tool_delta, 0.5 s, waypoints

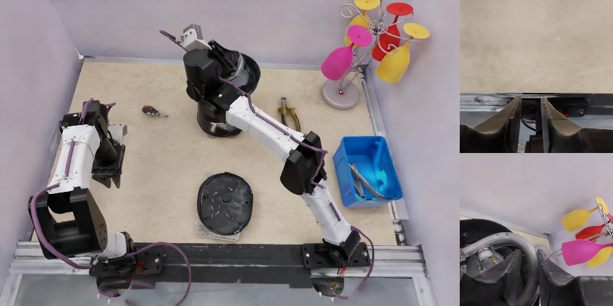R 38 650 655, 34 7 94, 66 -72 -19, 19. L -290 838 337, 0 100 -1, 100 0 2, 19. Camera 956, 4 88 46, 100 -5 0

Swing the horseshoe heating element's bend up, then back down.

R528502491488504454481 L500500500500500500501
